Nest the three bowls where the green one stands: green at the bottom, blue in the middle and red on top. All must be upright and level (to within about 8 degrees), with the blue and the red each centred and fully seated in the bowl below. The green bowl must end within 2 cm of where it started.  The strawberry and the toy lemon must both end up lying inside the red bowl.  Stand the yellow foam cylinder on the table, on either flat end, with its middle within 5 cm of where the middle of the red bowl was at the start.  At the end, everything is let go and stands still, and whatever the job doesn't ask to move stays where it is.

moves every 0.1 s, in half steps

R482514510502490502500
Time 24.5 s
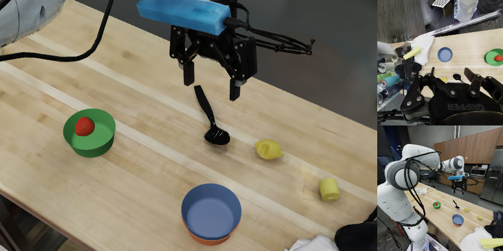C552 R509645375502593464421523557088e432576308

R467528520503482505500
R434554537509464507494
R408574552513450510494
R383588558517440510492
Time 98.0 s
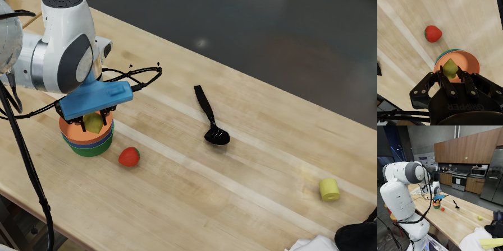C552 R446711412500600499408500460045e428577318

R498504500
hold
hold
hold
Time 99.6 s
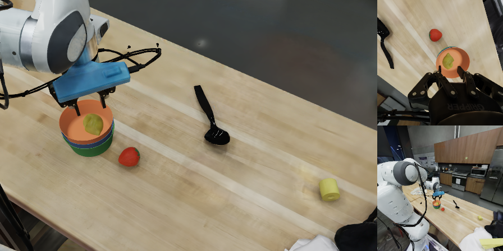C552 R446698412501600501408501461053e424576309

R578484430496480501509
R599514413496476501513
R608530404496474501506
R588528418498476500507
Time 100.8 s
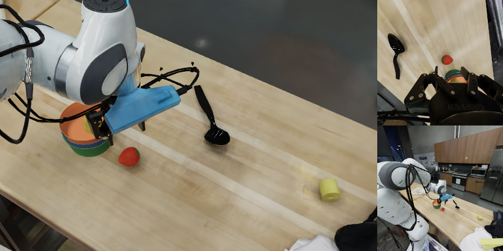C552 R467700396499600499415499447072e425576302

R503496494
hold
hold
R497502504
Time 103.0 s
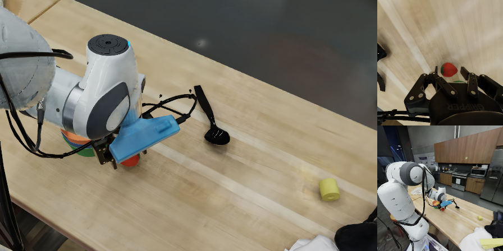C552 R467720394500600500416500445072e431577315

R501504504
R501504504
R501504504
R501504504
R501502504
R501502504
R501500504
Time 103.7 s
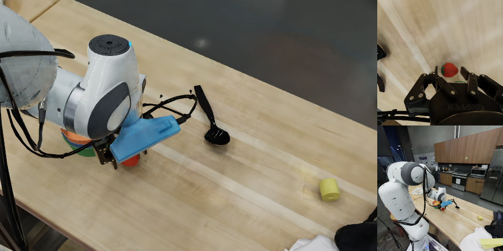C552 R467721394500600500416500445072e431577315

hold
hold
hold
hold
hold
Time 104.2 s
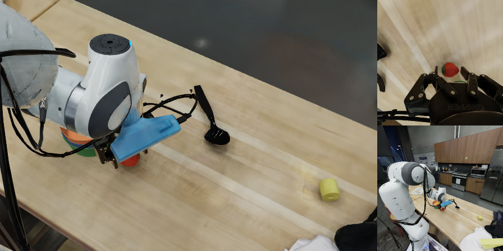C552 R467721395500600500416500446072e432577316

R498498498500500500460
R498498498500500500460
R498498498500500500460
R498498498500500500460
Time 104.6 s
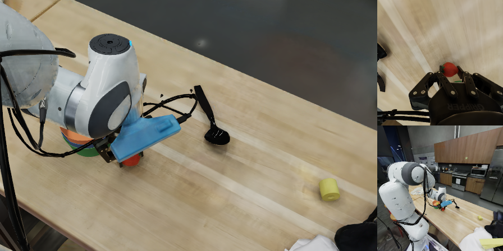C552 R467721395500600500416500446049e432577316

R498478498500500500460
R498460498500500500460
R498424498500500500460
R497392495500500500460
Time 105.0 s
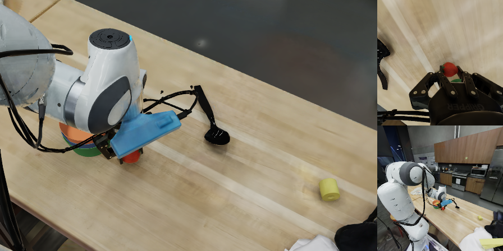C552 R467717396500600500416500446047e430577313

R497376494
R495372491
R495394489
R496418487
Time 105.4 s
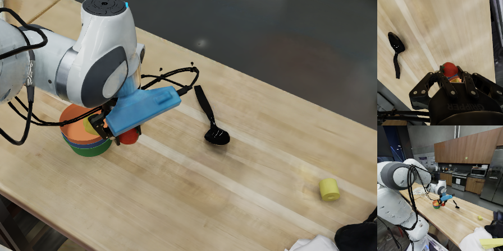C552 R467700396500600501416501446047e425576302

R496452487
R496476487
R495490489
R495494491
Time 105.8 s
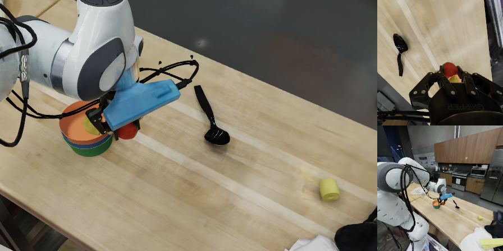C552 R467696396500600501416501446047e423576298

R497494492
R497494492
R497494494
R499494496
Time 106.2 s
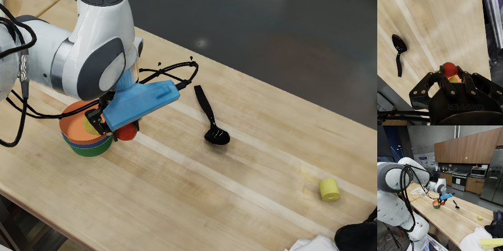C552 R467696395500600500416500446047e423576298

R500494498
R500496498
hold
hold
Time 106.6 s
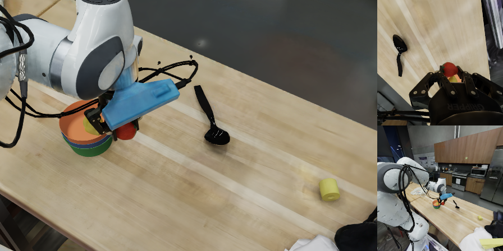C552 R467695395500600500416500445047e423576297

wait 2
R489502505498490500490
R478502511498478500490
R461500521500456500490
R447500529500440502490
R439500534500426502490
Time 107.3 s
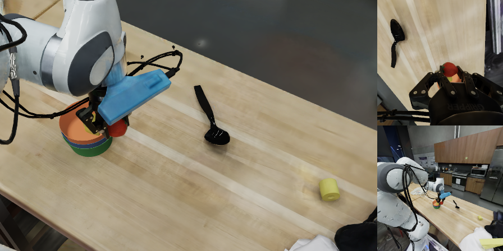C552 R461695397501600500428500430047e424576297

R434498539500420502490
R434498541500416502490
R433500543500414502490
R435504543498416502490
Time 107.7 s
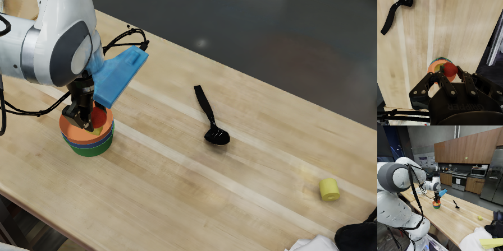C552 R450694402501600501461501408047e425576297

R435508543498418502490
R446514541498426502490
R455518536498434500490
R467522532498442500490
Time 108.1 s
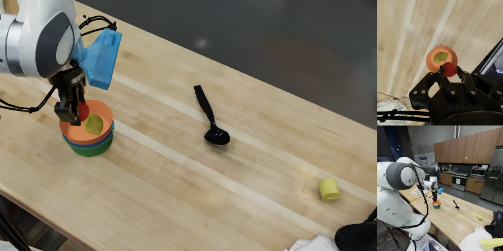C552 R441695405500600500496500400047e426576299

R476524529498448500490
R480544527500462502490
R482564530500476502490
R488578527502486502490
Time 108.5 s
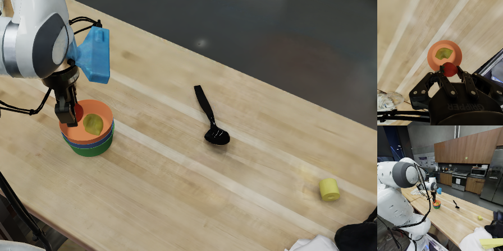C552 R437699407501600499512499401047e426576304

R493584523502490502490
R496578516502492500490
R498566514502494500490
R498548512502494500490
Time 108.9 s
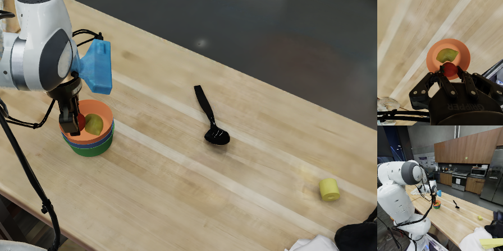C552 R437708408501600498513498401047e427576311

R498532512504494501490
R498522512504494501490
R499516510504494501490
R497514508504494501490
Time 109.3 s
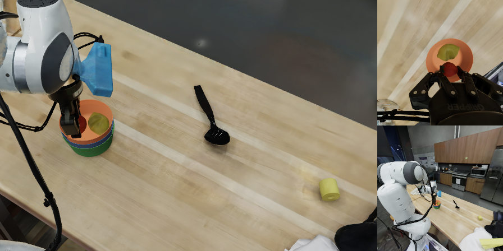C552 R437710409501600498513498401047e428577313

R497514508504494503490
R497514508504494503490
R497512506
R497510504
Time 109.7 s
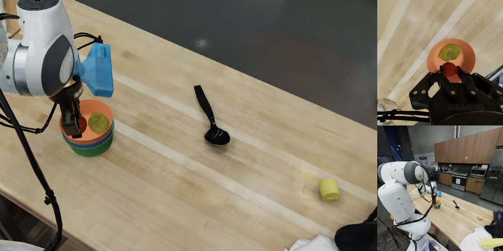C552 R437711409501600500516499401047e428577314

R497506504
hold
hold
R504496501
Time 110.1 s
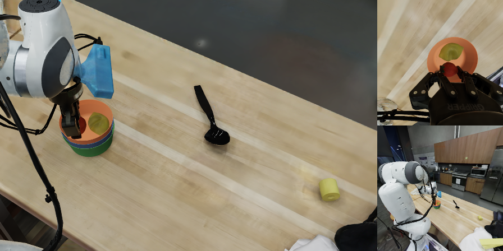C552 R437712410500600500516500401047e428577315

R502496500
hold
hold
hold
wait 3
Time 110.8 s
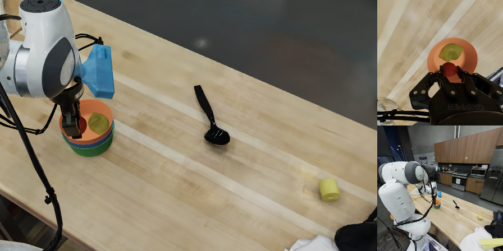C552 R437712410500600500516500401047e428577315

R500496500500502498514
R500496500500502500509
R500472498500502500509
R500446498
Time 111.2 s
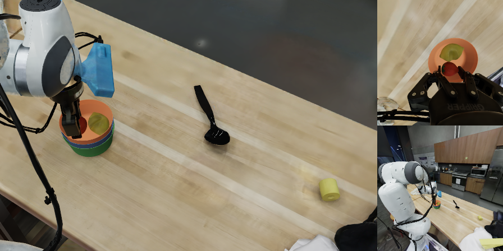C552 R437710410500600501516501401055e427577314

R501416496
R501396494
R514406488496506497500
R529424484497512495500
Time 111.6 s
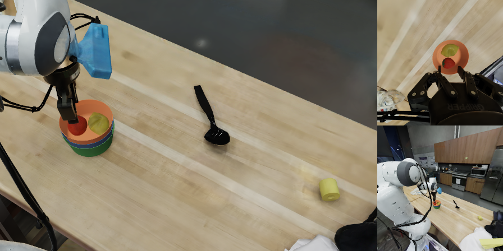C552 R437697411500600501515501401055e426576306

R570456478493526493500
R605482472490536488500
R646504468484548486500
R670518465482558483500
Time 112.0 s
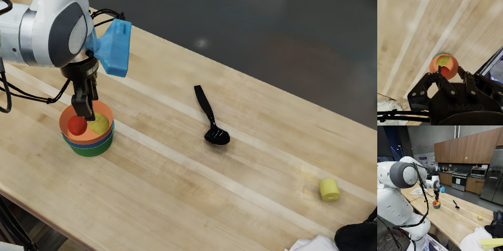C552 R452693407504600498498498400055e427576304

R684524467480562481500
R688530472478564481500
R685532474478564481500
R685534478478566481500
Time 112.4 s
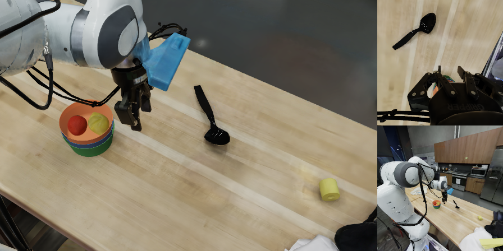C552 R479695402509599489467493406055e431577311

R687534478478566481500
R689534478478566481500
R691534478477566479500
R693534479477566479500
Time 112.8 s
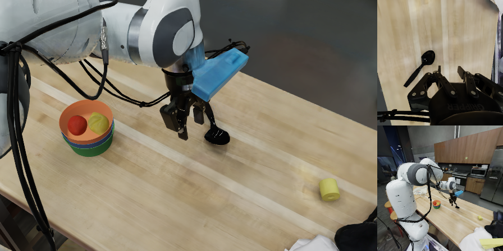C552 R505698397511597479438490422055e439579322

R693534479477564479505
R693534479477564479505
R695534477475564478500
R697534477475566478500
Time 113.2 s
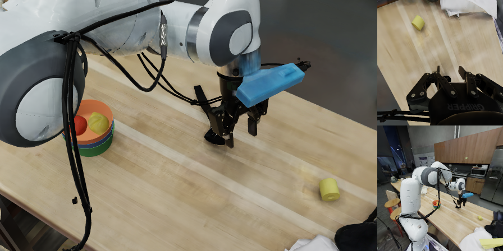C552 R528701393510595470419491443061e449585334

R699536478475566478500
R699536480475566478500
R684536484476562481500
R671536488478558483500
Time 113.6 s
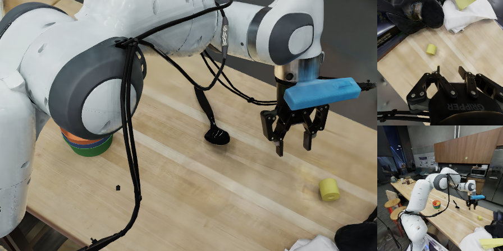C552 R558704387506590458403495475061e465600347

R636532497482546485500
R607528503484536488500
R566522507487524490500
R537514511489514492500
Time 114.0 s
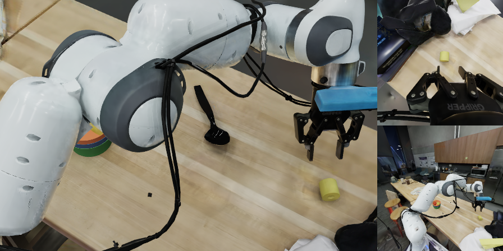C552 R572707386502588453400497490061e475614353

R519508509491510495500
R509504505493508495500
R508504501493506495500
R506504497495506495500
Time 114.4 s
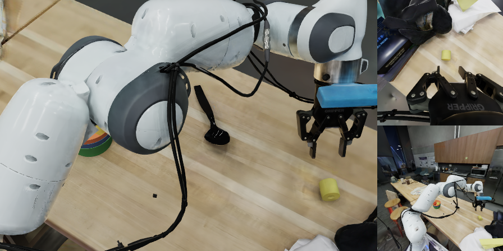C552 R574707388502588452400498492061e477618354

R505506497494504497500
R503506496494502497500
hold
hold
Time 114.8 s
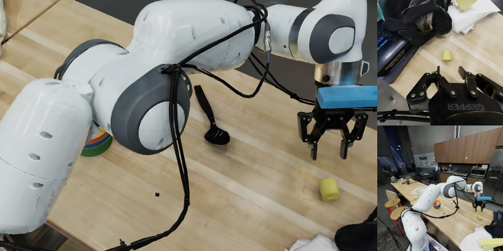C552 R575708387502587450400499495061e477620355

hold
R498496498
R501496496
R501496496
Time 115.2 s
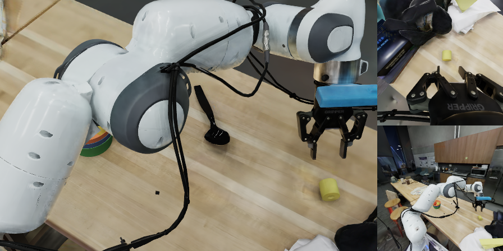C552 R575708387503586450400500494061e477620355

R499498496
R498498498
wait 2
R499504490492500501500
R501512482482502499500
R502526468466502497500
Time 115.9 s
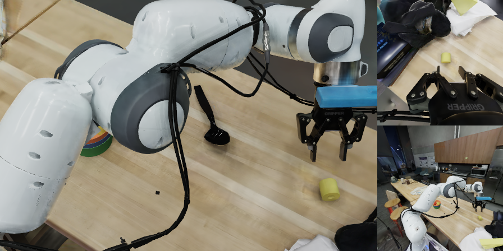C552 R574708385501584446400499495061e477621356

R509540465454502496500
R514552462460502494500
R517560464468500496500
R517554466482500496500
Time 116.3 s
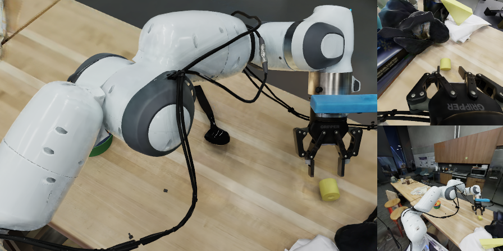C552 R573715378501573431400498496061e479630360

R515540468490500497500
R514526476
R513520482
R510518487
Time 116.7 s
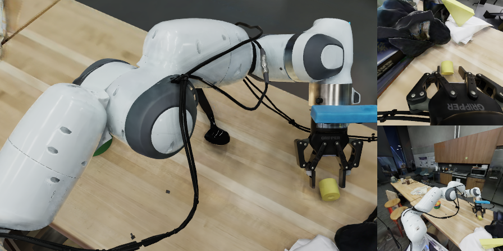C552 R574718375501570429400498497061e480632360

R510518489
R507516493
R507512495
R506510497
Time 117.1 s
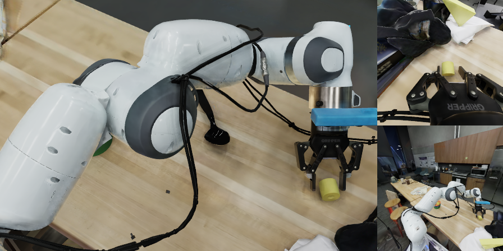C552 R575719374501570428400498497061e480632360

R506510499
R506510499
R505508497
R503504496
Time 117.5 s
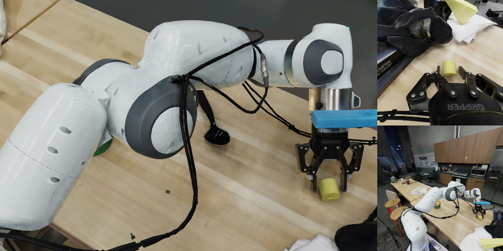C552 R575720374502570429400500496061e480632360

hold
hold
R498496502
R498496502
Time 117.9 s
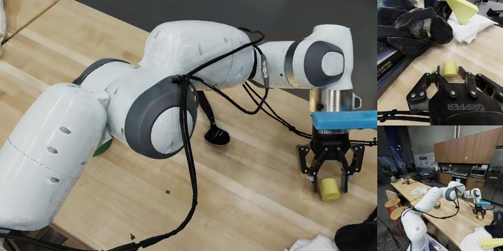C552 R576720373503570429400500496061e480632360

R498498502
R498500502
R498502502
R497502504
R497502504
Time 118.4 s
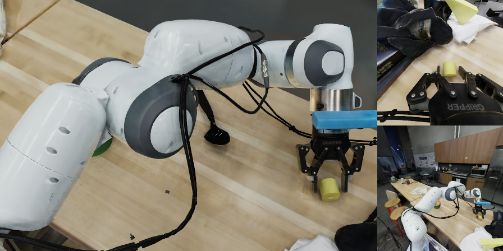C552 R576720373502571429400500496061e480631360

hold
hold
hold
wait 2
R500500500500500500460
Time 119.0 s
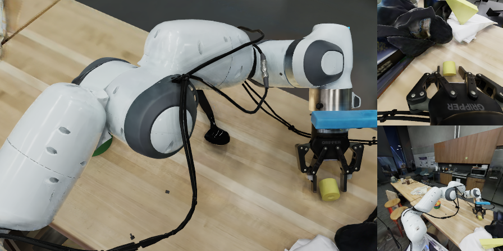C552 R575720374502571429400500496059e480631360

R500500500500500500460
R500498500500500500460
R500498500500500500460
R500484500506500499464
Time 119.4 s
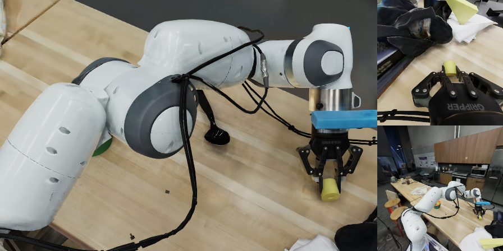C552 R575720374502571429400500496034e479631359

R500470500514500500467
R500454500530500500467
R496444499542500502467
R488448498544502506490
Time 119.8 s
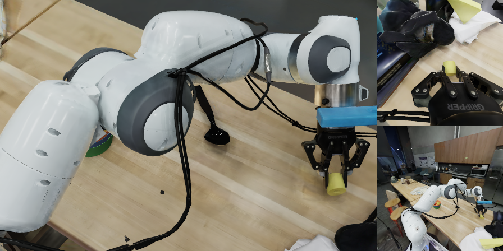C552 R578716374505576436400503496034e479625357

R482458497539500508490
R480478497527498508490
R482496499517498508490
R484510502509496507490
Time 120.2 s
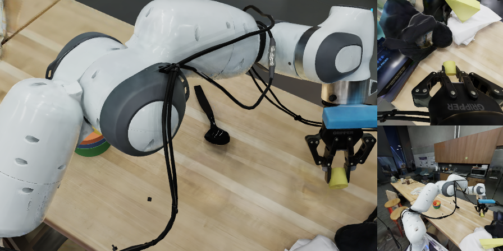C552 R576708374503585447400502498034e476614351

R489514505507496507490
R494514503505496505490
R498510502505496505490
R500504500505498505490
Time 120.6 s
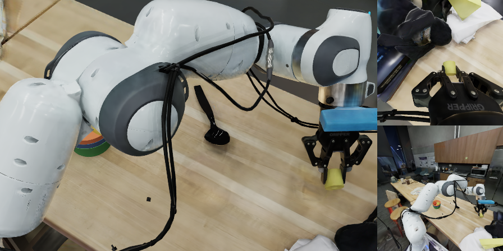C552 R575710374502586449400500497034e476613350

hold
R503496496
R503496496
hold
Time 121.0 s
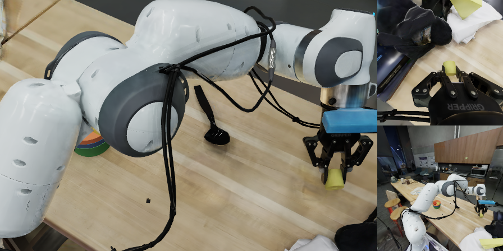C552 R575710374501587450400499496034e476613350

hold
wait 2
R486500496503508492490
R471496494506518485490
R441490486514536474490
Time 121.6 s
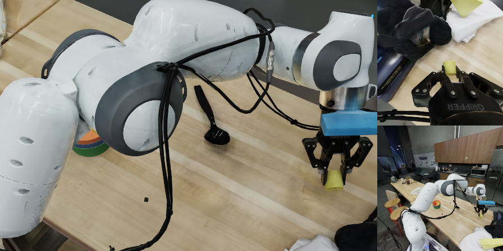C552 R575711374503588452400503500034e474610349

R416484480521548465490
R395480473526558457490
R381478469530564456490
R376478464531566454490
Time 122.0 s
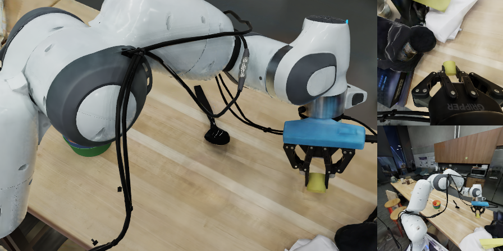C552 R565709371509592462407521529034e464597343

R378480463531566452490
R384482465531566452490
R389484468531566452490
R397486471531566452490
